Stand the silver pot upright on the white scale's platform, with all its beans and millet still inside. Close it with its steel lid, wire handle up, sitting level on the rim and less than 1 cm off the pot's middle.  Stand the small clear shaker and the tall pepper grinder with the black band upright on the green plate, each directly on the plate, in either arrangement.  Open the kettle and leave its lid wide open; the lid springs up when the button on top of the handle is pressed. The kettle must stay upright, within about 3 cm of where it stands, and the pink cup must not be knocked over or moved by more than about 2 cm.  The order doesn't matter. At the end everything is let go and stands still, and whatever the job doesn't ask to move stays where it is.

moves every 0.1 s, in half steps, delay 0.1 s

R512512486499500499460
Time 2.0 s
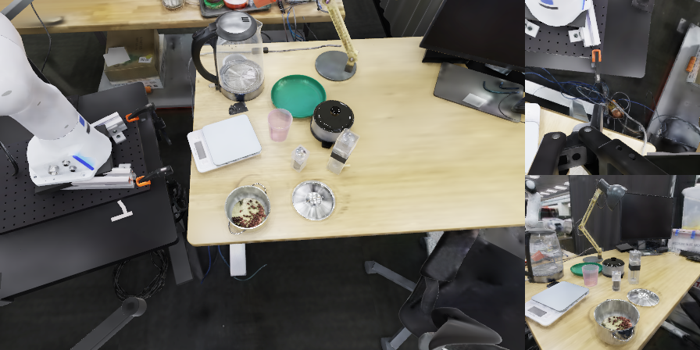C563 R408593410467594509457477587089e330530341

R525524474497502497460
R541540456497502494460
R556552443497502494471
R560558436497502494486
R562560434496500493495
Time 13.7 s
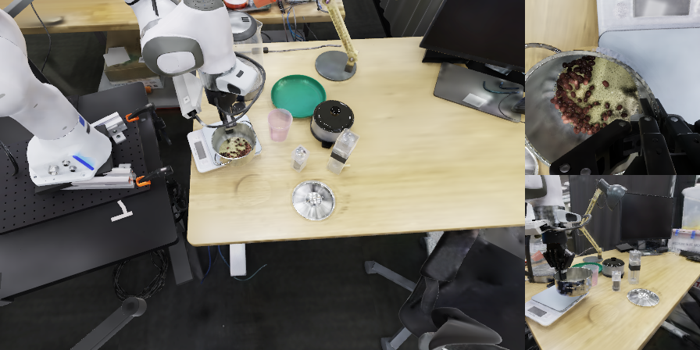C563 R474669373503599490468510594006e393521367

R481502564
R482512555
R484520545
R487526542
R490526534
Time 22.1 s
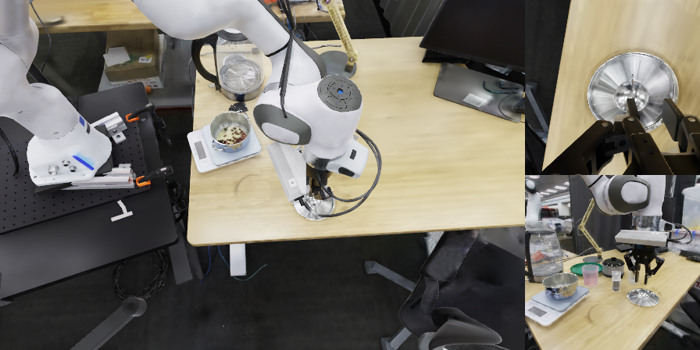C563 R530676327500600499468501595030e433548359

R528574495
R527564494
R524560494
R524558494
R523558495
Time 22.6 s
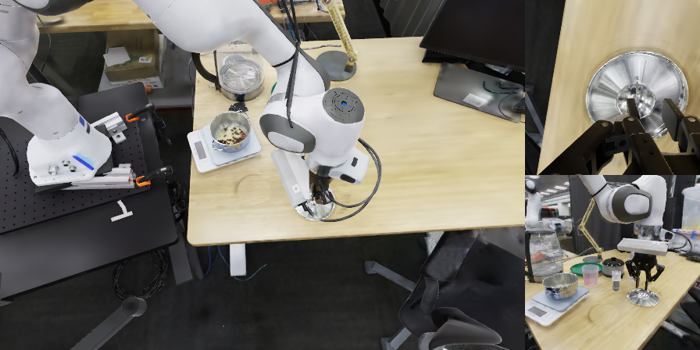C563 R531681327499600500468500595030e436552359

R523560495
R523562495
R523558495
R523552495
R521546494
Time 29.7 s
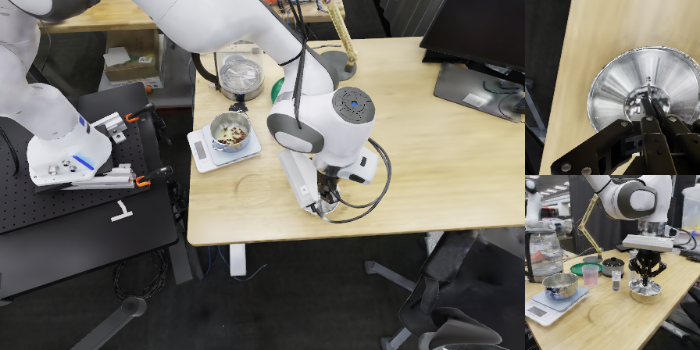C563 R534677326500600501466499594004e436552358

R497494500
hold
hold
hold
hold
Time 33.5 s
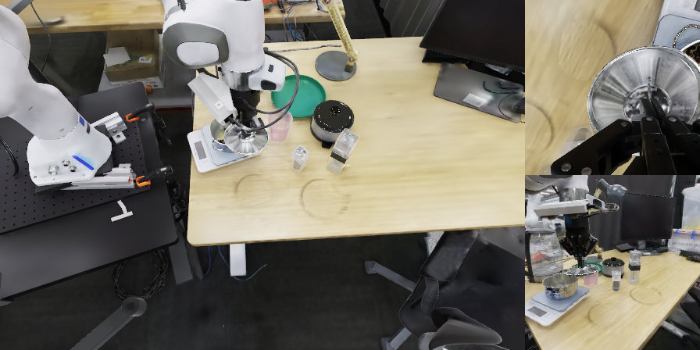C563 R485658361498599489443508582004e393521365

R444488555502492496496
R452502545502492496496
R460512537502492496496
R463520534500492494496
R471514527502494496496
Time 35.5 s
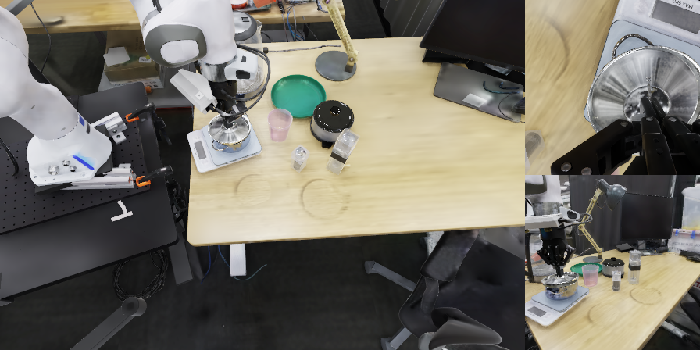C563 R474667372501599488437510577004e392520367

hold
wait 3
R498500507
R498498513
R498498518
R496498520
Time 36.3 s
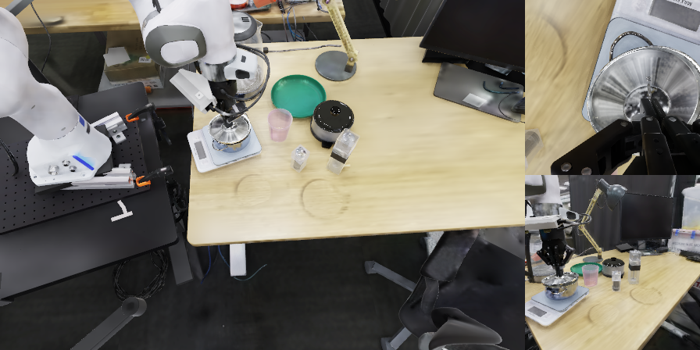C563 R474667374501599488437510577004e392520367

R498502515504498502496
R498504510507500502496
R498504504507500502514
R498504504507500502508
R500504503506498503508
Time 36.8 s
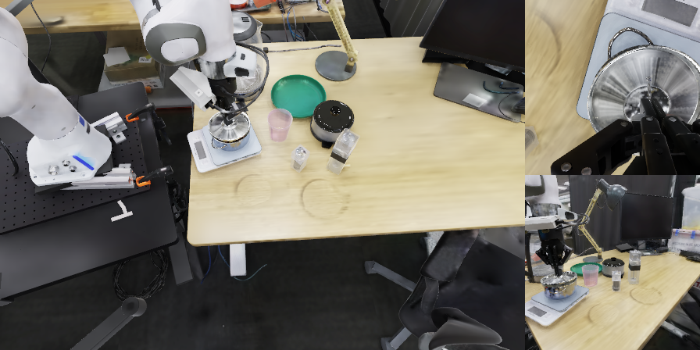C563 R474667376502599489437510577015e392520367

R500504503506498503500
R500502503506496503500
hold
hold
hold
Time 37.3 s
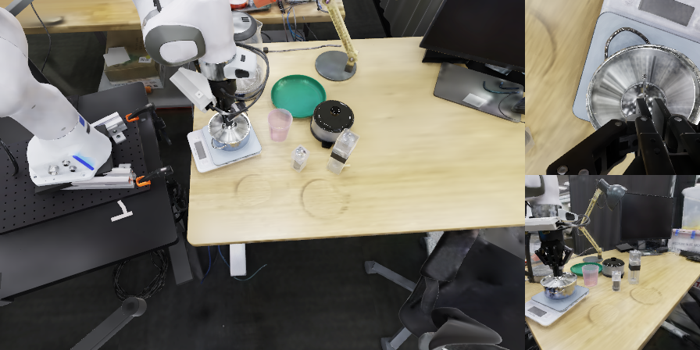C563 R474668376501600491436507577012e392520368

hold
hold
hold
R503480497
R503460497
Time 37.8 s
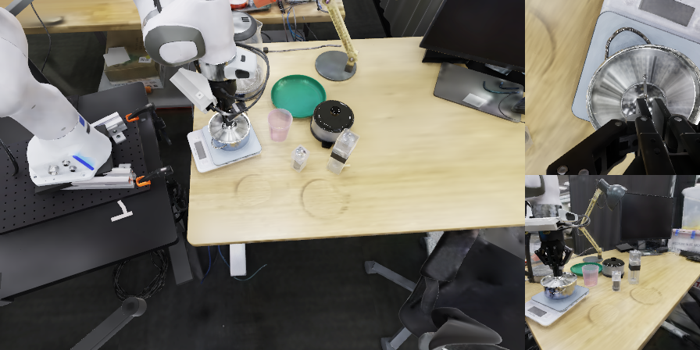C563 R474668376501600491436507576012e391520367

R513438493
R520418489503498500500
R539422480
R555434471506498500500
R565458464
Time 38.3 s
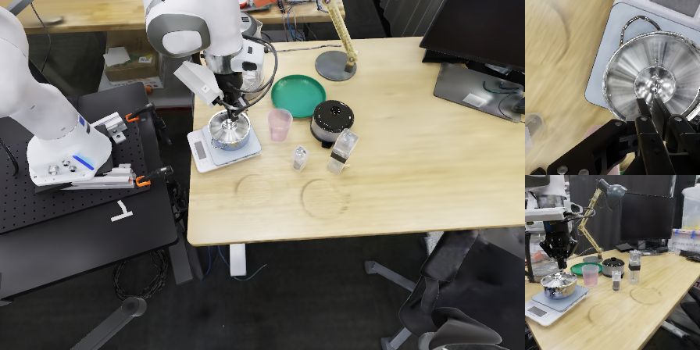C563 R480659374502600493435507576012e391520366

R572476460503498503500
R578494460501498504540
R584506461500498506540
R589514461500498506540
R591516459500498506540
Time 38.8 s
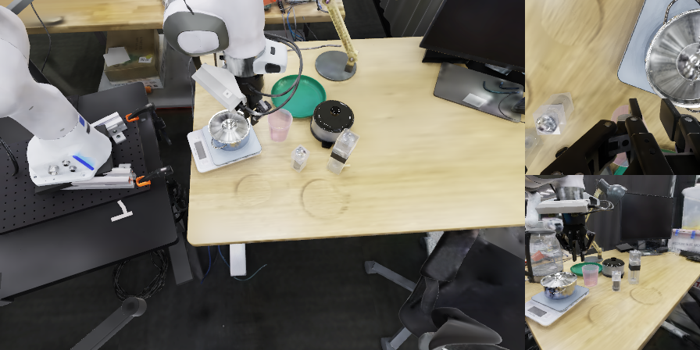C563 R494656368503600496434505575039e397522366

R591518459501496507532
R589518461503496506519
R589516461503496506507
R586514464501496504500
R566508474
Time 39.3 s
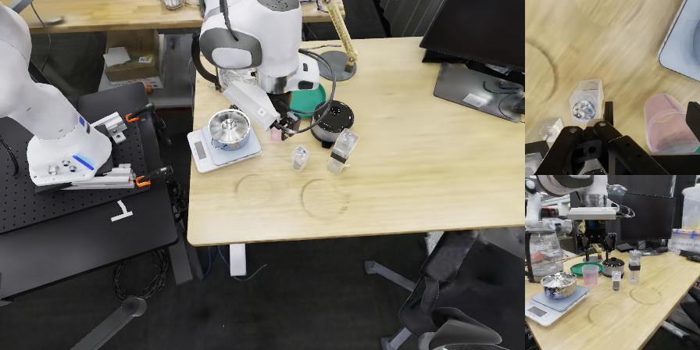C563 R509660361502600498432503573070e409528368

R556506481
R547502486
R543498487501500504500
R537498487
R530496488
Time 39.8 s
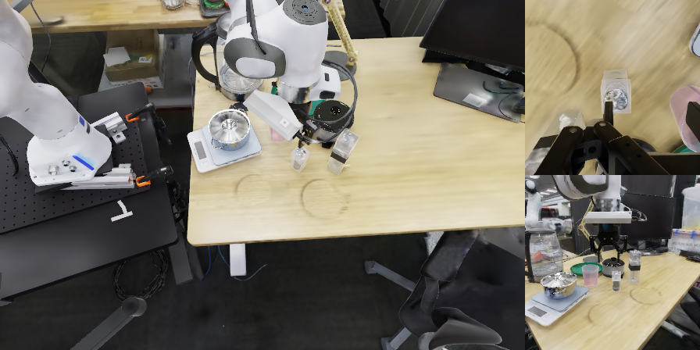C563 R518661357502600499431502573070e417532368

R524498491
R522496491
R520496492501498504500
R520496492
R522496491
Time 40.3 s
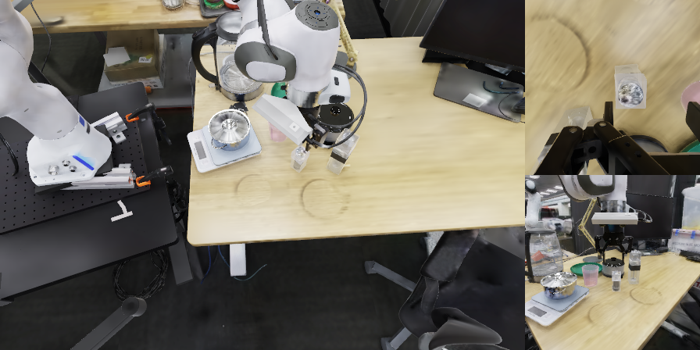C563 R522662356501600499431501572070e420535367

R516496494
R510494496
R504494499
R503492500
R501492499
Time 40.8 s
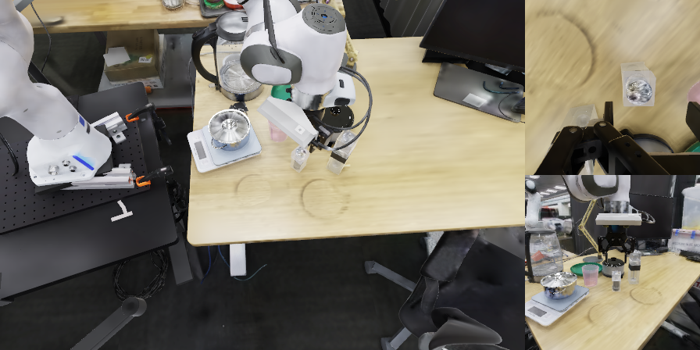C563 R524662355501600499431501572070e422536367

R501492499
R501494499
R501496499
hold
hold
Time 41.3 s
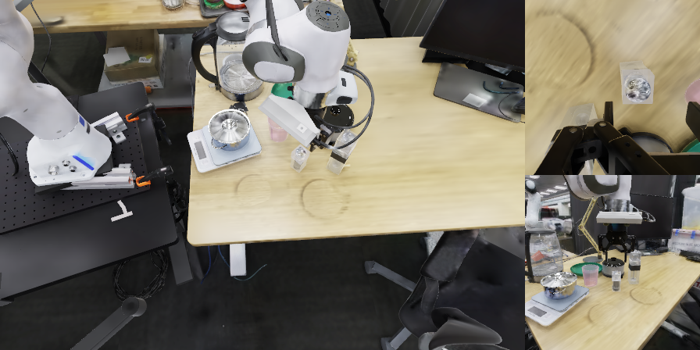C563 R524661355500600500431500572070e422536367

hold
hold
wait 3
R500518494
R500538492500496500500
R500564492
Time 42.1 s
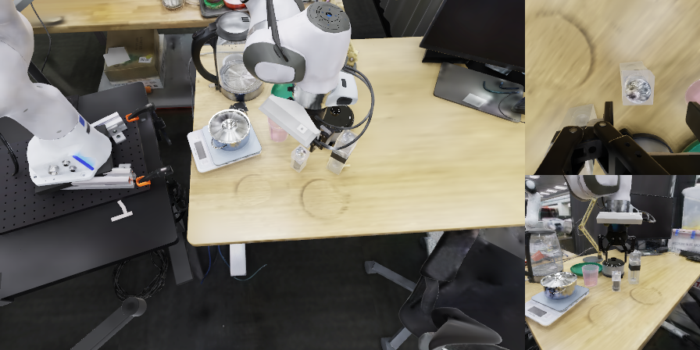C563 R524663355499600500431500572070e423537367

R504584493
R507590499
R508588503
R508568506
R510548505502496496500
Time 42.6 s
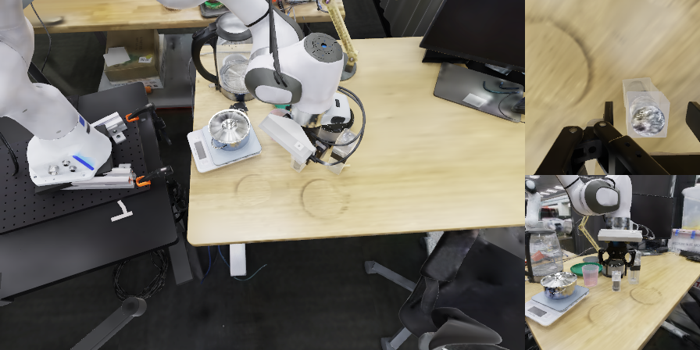C563 R523678353498600499430499571070e428542367

R511524506503496494500
R511508506503498494500
R508500506503498494460
R507498507503498494460
R505498506503498494460
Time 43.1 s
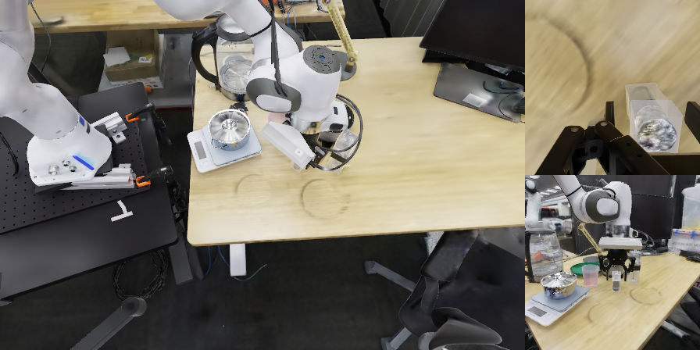C563 R523681353498600498429500571052e431545367

R504498507502498496460
R501500504503498497462
R498500504501500499463
R497500503501500499463
hold
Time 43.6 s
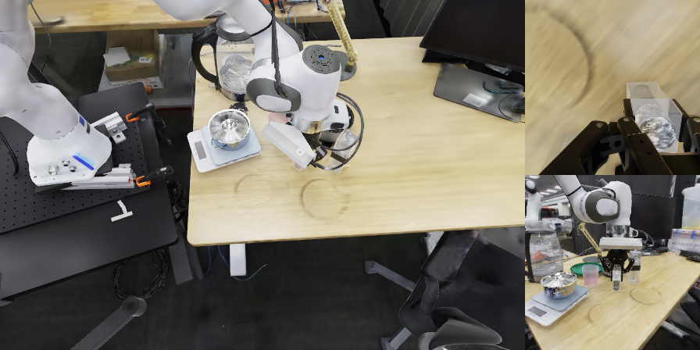C563 R525681354500600500429500570037e431545367

R494500500
R494500500
R494500500
R494490500
R494482500
R494462500
R494444500
R494424500
R489410500
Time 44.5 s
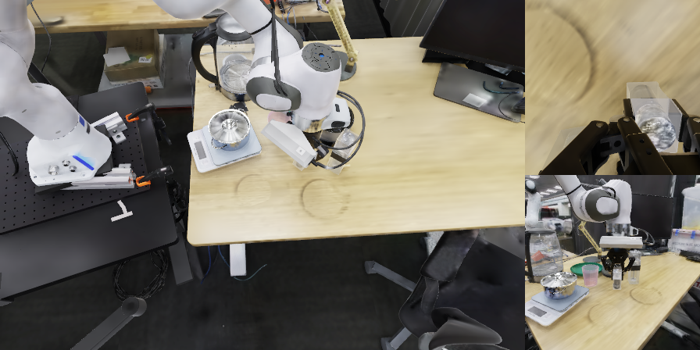C563 R526678354501600500429501570037e429543367

R485426498
R482448495
R482470495497500506490
R483484494497500506490
R488488492496500504490
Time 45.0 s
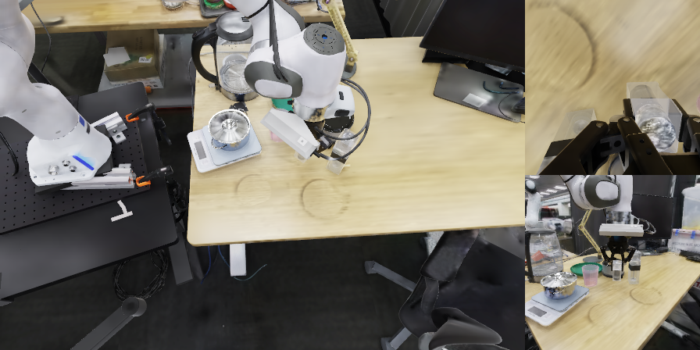C563 R525670355501600502429499571037e426539366

R495490494
R497492497
R499494501
R500496503
hold
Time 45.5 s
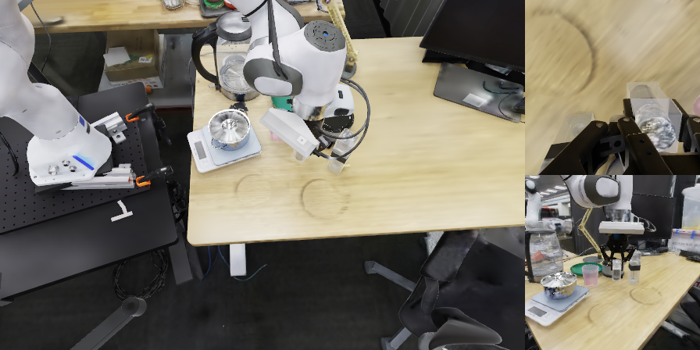C563 R524668354500600500428500570037e425539366

hold
hold
hold
hold
hold
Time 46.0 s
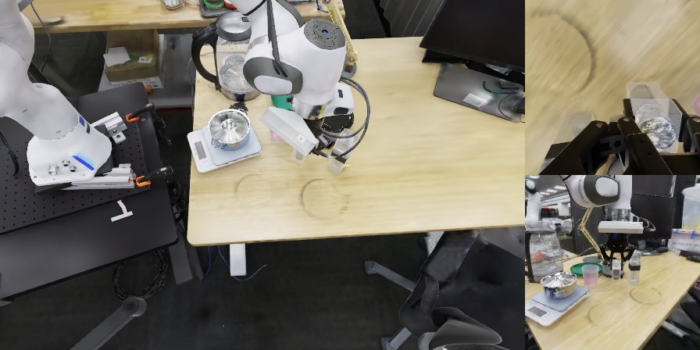C563 R524668354500600500429500571037e424538367

hold
R506488516
R510476532
R516462556
R521450570
R527448582
R529450585
R529458585
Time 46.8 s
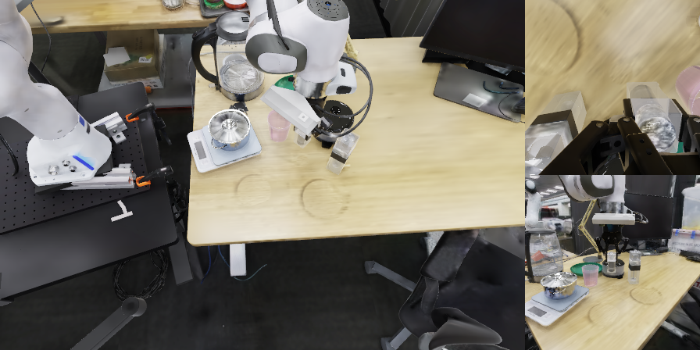C563 R525660366500600499429500571037e422537370

R529466585
R531474586
R531480589
R529490590
R529498593
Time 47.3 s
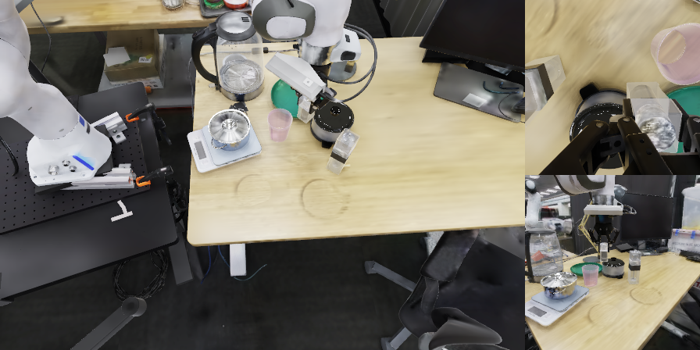C563 R528654382500600500429500571037e421536374

R529512593
R530522595
R533532595
R533538595
R535542593
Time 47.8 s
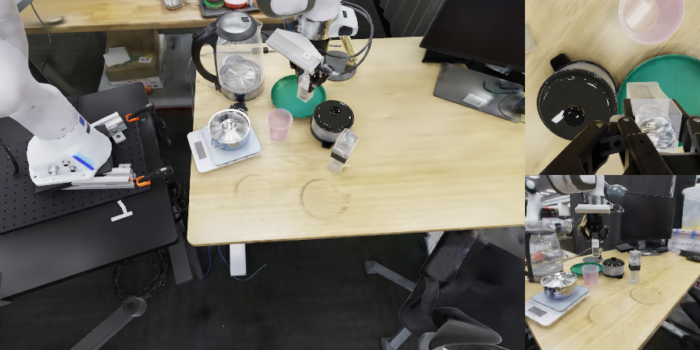C563 R528654399500600500429500571037e422538379

R536542595
R536544595
R536544595
R535554590
R536564586
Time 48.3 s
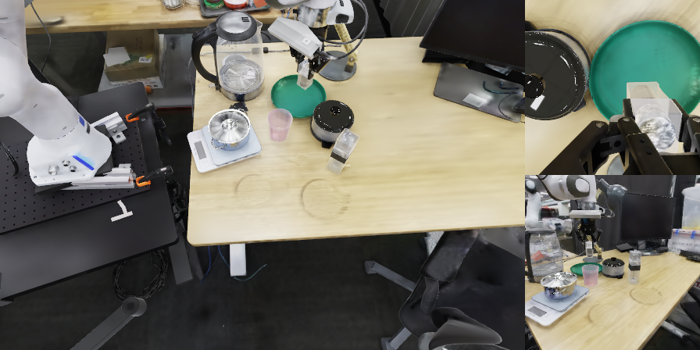C563 R530659416500600500429500571037e425544385

R533554559
R532564541
R530566527
R528568521
R529556519
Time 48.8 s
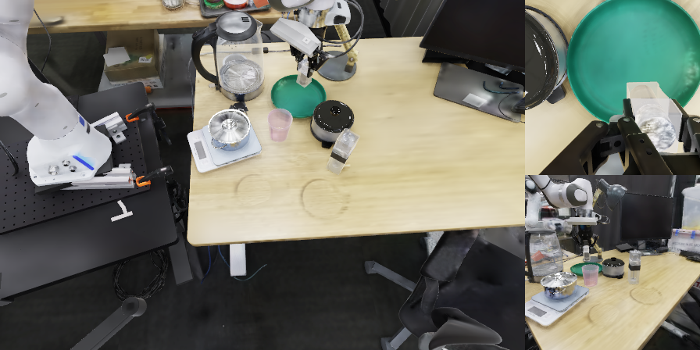C563 R531668422499600498429500571037e429550389

R529552519
R528548518
R526544517
R525544515
R523542516
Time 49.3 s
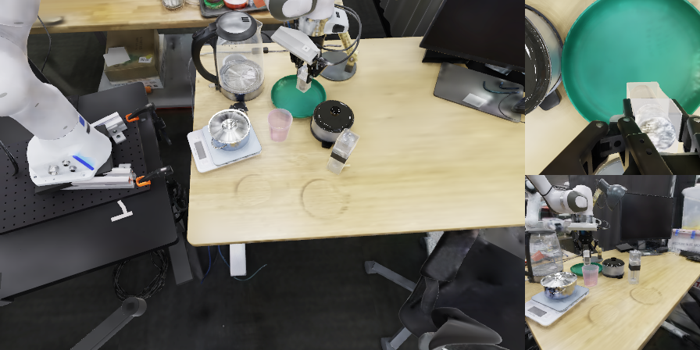C563 R531673422499600498429500571037e431553390

R523536516
R525536518
R526536517
R525536515
R525534515
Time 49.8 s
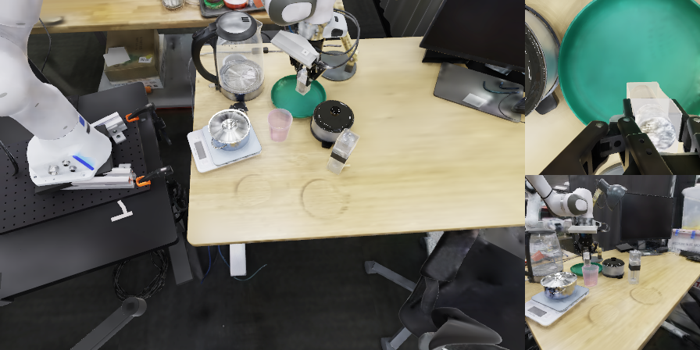C563 R531676423499600498429501570037e432554391

R523530516
R523526516
R523522516
R523522516
R521520513
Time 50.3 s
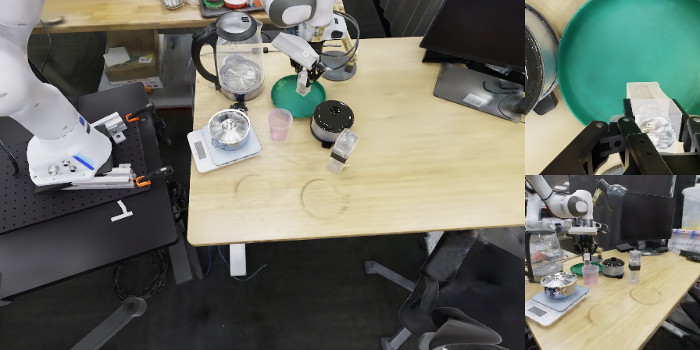C563 R532678423500600498429501570037e433556391

R517518509
R511510503
R506502500
R500496500
R494496500
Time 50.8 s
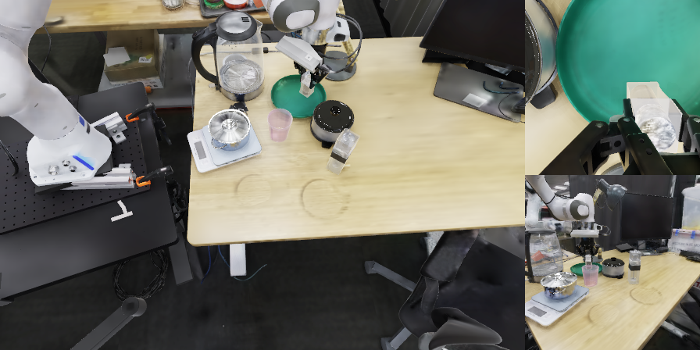C563 R535680424500600499429501571037e435559391

R491496503
R491496503
R491496503
R493496501
R493496501
R493496501
R492496500
R493496498
R493496498
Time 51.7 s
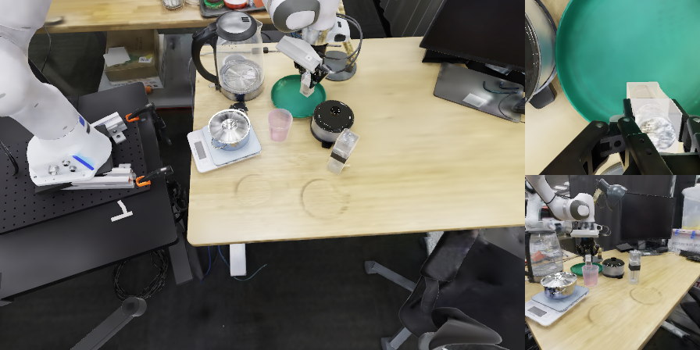C563 R535680425500600500430500571037e435559391

R493496498
R494496497
R493496496
R494496497
R496498496
R497498497
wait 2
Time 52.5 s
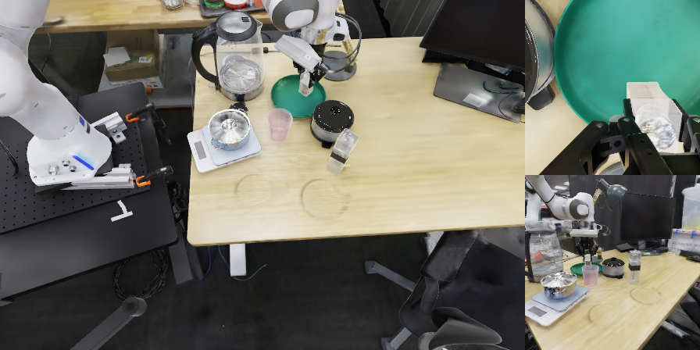C563 R534679425500600500429500571037e434558391

hold
hold
R503502497500500500523
R503502497500500500523
R503502500500500500523
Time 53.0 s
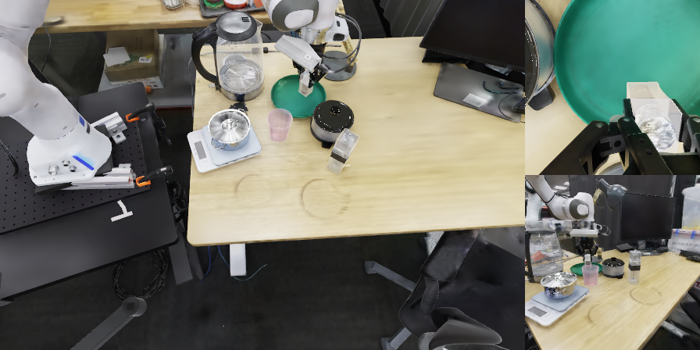C563 R534679424500600500429500570044e434558391

R501502501500500500516
hold
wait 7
R503480500
R503460500
R503432500
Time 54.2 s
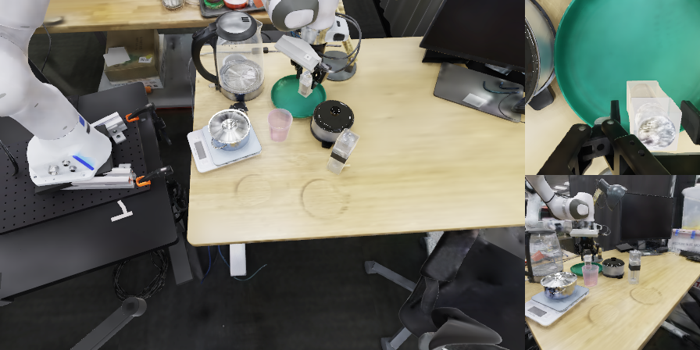C563 R534679424500600500429500570060e433557391

R503410500
R499404484500496500500
R494408467
R488428443499494499500
R482446424499494499500
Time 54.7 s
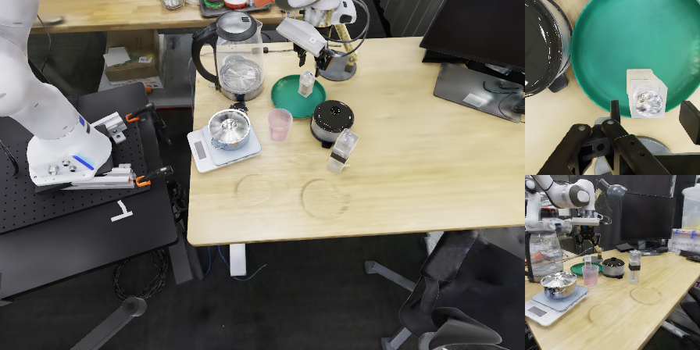C563 R535663422500600500428500569060e430551388

R478462409499494501518
R478468403499494501518
R485466405500494500517
R491464408500494500500
R502460411500492500500
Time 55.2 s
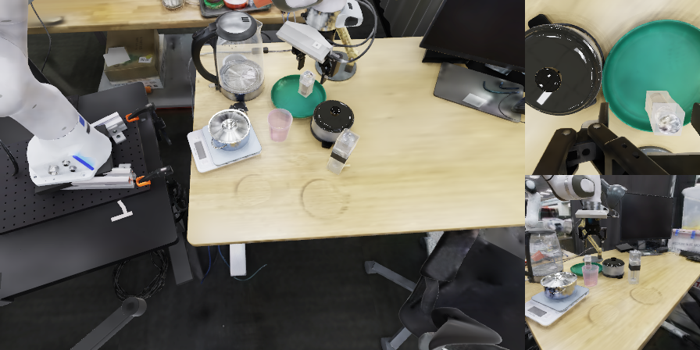C563 R534656404500600500425500567078e427544382

R509458415500492500500
R519460417500492500500
R526464419500492500500
R533468418500492500500
R538470418499492499500
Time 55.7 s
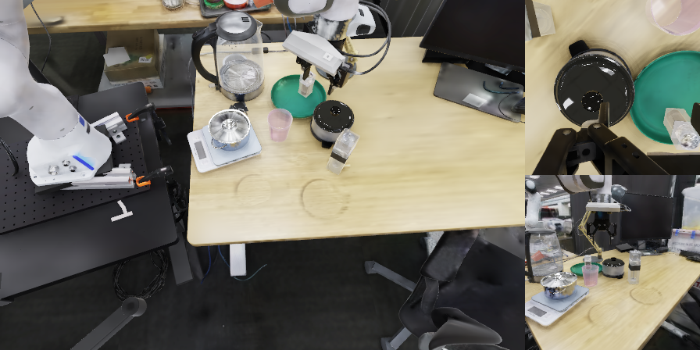C563 R537650390499600500423500563078e426541376

R541474418499492499500
R544478418499494499500
R546482417500494500500
R550486416
R554490414500494500500
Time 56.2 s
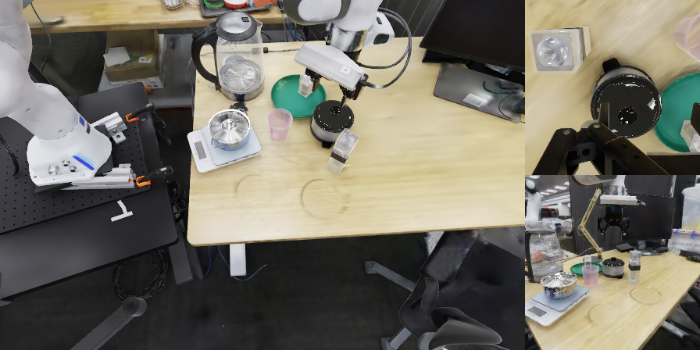C563 R541645374500600500420500560078e427542371

R554494420
R547500442
R544502451
R540504458
R537502460
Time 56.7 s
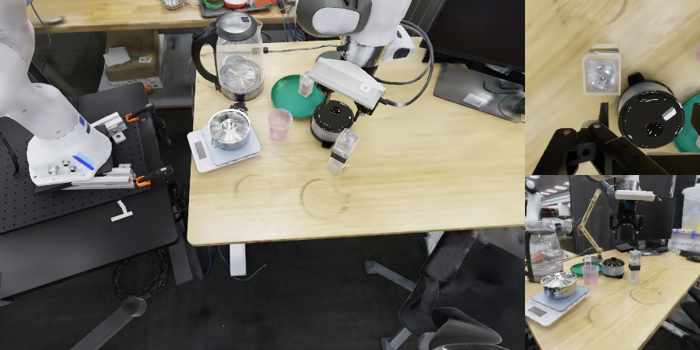C563 R546643363499600500419500558078e431545367

R535502462500498500500
R531504469
R529504473
R528506477
R526506475
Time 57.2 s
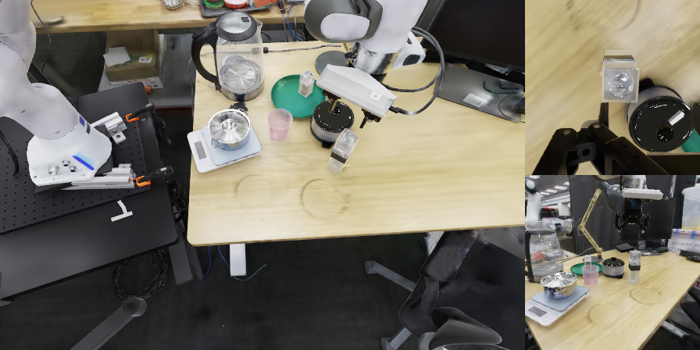C563 R549642358499600500418500558078e433547365

R526504475
R526504473
R525506477
R522506482
R520508489
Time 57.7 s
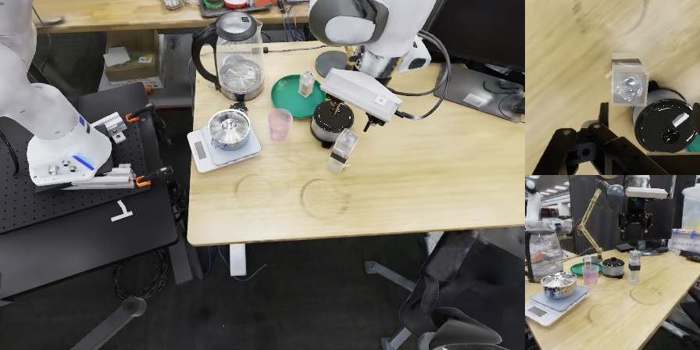C563 R550641355499600500418500558078e434548365

R519508491
R517508492
R517508492
R516508494
R512506495
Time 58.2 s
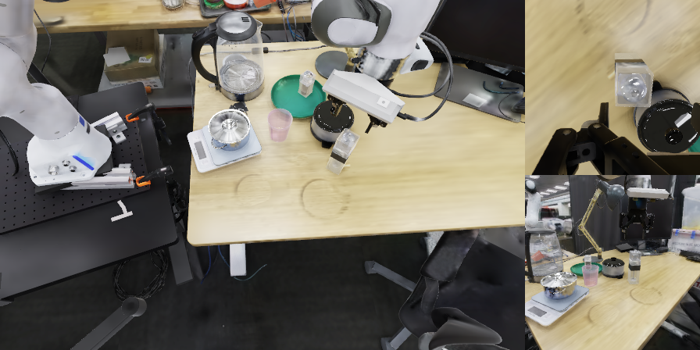C563 R551642354499600499418500558078e435549364

R507504499
hold
hold
R497496503
R496496501
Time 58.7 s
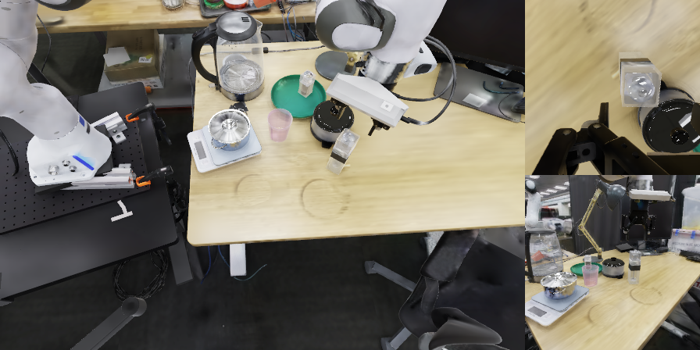C563 R553643354499600500418500558078e436551364

R496498498
R496498498
R496498498
R496498498
R496498498
R496498498
R496498498
R496498498
R496498501
R496498501
R496498501
R496498501
R496498501
R497498500
R496500498
R496502498
